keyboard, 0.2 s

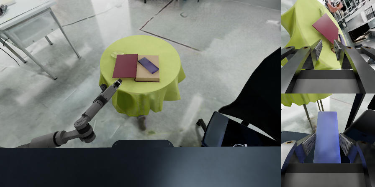R 344 828 13, -12 62 77, 99 1 15, 57. L -142 571 418, 26 42 87, 65 -74 16, 30. Base. Camera 656, -1 85 52, 100 2 0

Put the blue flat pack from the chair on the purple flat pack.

R> a10 r4 s3 i1 q4 x42 L> z2
